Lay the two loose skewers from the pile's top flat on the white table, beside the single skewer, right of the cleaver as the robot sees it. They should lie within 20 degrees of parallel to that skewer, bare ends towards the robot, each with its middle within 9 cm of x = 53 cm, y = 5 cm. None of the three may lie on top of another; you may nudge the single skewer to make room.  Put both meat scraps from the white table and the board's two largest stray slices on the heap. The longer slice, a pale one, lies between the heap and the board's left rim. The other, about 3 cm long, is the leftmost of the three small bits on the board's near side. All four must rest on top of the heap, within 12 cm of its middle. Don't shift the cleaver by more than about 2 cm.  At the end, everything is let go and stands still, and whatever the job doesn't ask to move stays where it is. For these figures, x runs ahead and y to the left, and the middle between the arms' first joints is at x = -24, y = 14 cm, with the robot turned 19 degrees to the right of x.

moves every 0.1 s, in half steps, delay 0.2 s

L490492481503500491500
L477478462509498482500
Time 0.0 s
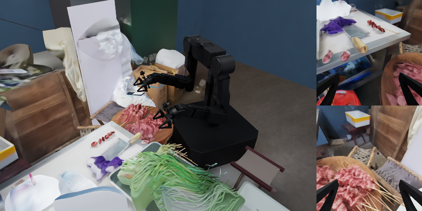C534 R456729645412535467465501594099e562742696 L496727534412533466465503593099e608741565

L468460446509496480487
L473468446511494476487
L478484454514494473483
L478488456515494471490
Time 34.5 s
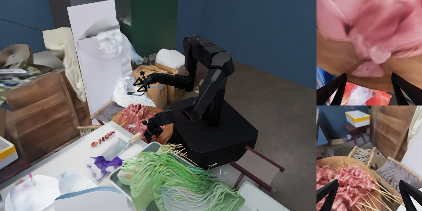C534 R456729645412535467465501594099e562742696 L491778551493599507571500570075e545680516

L503516497500498500495
L503516497500498500495
L505516498499498497492
L506516496499498497492
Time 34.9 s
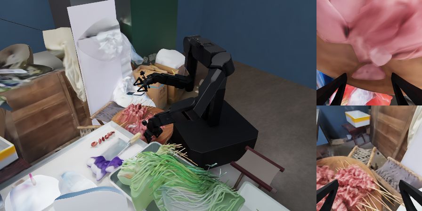C534 R456729645412535467465501594099e562742696 L490778551492599508572500569073e544680517

L506516496499496497492
L508512495498496499492e506516500
L510510495498496499492
L508510495500496500492
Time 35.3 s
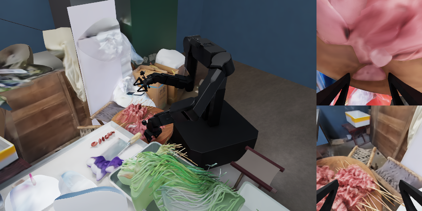C534 R456729645412535467465501594099e562742696 L490778552493599508572500569061e544680517

L506512494500496500492
L506512494501496498492
L505512491500496500492
L506512489500494500506
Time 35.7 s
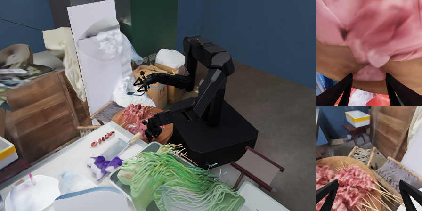C534 R456729645412535467465501594099e562742696 L490778552493599508573500569054e545681517

L506510489
L506512489
L508490490
L508470490
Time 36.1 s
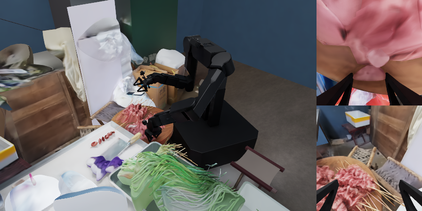C534 R456729645412535467465501594099e562742696 L490778552493599508573500569053e545681517

L510442489
L503420492
L486434497504500506500
L489466502
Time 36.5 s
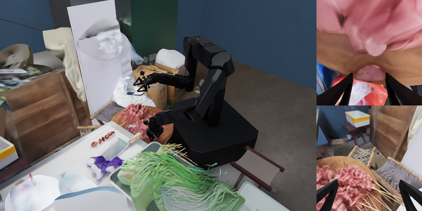C534 R456729645412535467465501594099e562742696 L494774550495600505571500570053e547679514

L497488503
L501492504
L501492504
L501492504
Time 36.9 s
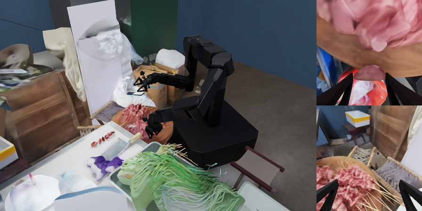C534 R456729645412535467465501594099e562742696 L492769549493600506572501570053e548675512

L498494499
L499496496
L501498496
hold
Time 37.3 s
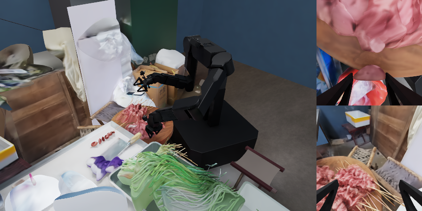C534 R456729645412535467465501594099e562742696 L492768550493599507572500570053e548675512

hold
hold
L493472512500496500500
L487442525500492500500
L471438545501494503500
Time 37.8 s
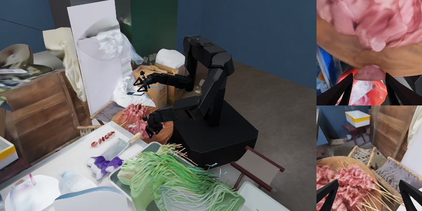C534 R456729645412535467465501594099e562742696 L492767550493600507570500571053e549674512

L456446557501494504500
L457462567501494504500
L473476558e475510521
L472486554501498503500e476516525
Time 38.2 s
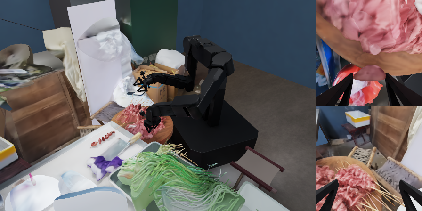C534 R456729645412535467465501594099e562742696 L488758556494600505564500577053e547672512

L464498553499490502500
L465508574500494500500
L473504556
L480512533500498500500
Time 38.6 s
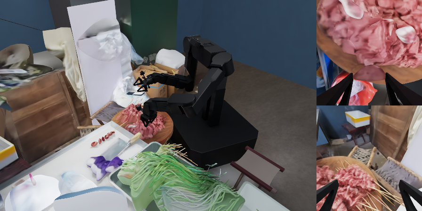C534 R456729645412535467465501594099e562742696 L482755567492600506560500580053e542675517

L481522519498494499500
L480526525500494500500
L483522534
L486516522
